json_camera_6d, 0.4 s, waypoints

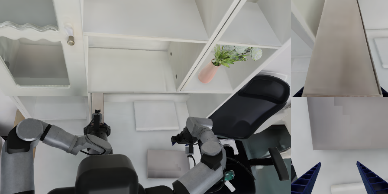R 213 301 1277, -20 63 75, -98 -8 -19, 85. L -248 135 1056, -22 -38 90, 97 1 24, 56. Camera 1257, 21 -49 -84
{"right": {"position": [0.213, 0.301, 1.277], "rotation": [0.055, 0.772, -0.633, -0.979, -0.084, -0.187], "gripper": 0.085}, "left": {"position": [-0.248, 0.135, 1.056], "rotation": [0.099, -0.923, -0.371, 0.971, 0.008, 0.237], "gripper": 0.056}}

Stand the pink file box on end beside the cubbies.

{"right": {"position": [0.214, 0.300, 1.277], "rotation": [0.055, 0.772, -0.633, -0.979, -0.084, -0.188], "gripper": 0.084}, "left": {"position": [-0.250, 0.138, 1.061], "rotation": [0.098, -0.924, -0.369, 0.971, 0.008, 0.237], "gripper": 0.015}}
